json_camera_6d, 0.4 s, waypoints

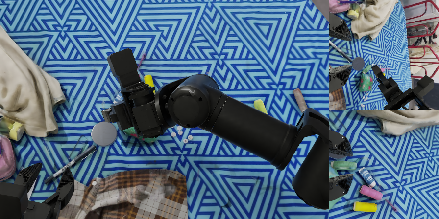R -111 -2 1107, -32 -4 95, 89 -37 28, 36. L -224 120 928, 14 -57 81, 99 16 -6, 50. Camera 1098, 0 -34 -94
{"right": {"position": [-0.111, -0.002, 1.107], "rotation": [-0.336, -0.930, -0.150, 0.886, -0.366, 0.284], "gripper": 0.036}, "left": {"position": [-0.224, 0.120, 0.928], "rotation": [0.096, -0.810, -0.579, 0.986, 0.158, -0.058], "gripper": 0.050}}

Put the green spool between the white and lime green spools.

{"right": {"position": [-0.119, 0.008, 1.145], "rotation": [-0.349, -0.926, -0.146, 0.889, -0.377, 0.260], "gripper": 0.034}, "left": {"position": [-0.224, 0.120, 0.928], "rotation": [0.095, -0.809, -0.580, 0.986, 0.158, -0.059], "gripper": 0.050}}
